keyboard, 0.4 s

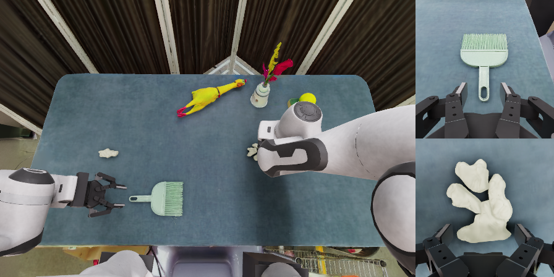R 254 823 276, -1 100 0, 21 0 98, 85. L -282 763 101, 72 70 1, 2 0 -100, 46. Camera 835, 1 93 38, 100 -1 0

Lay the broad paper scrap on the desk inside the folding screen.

R> r2 s1 L> r1
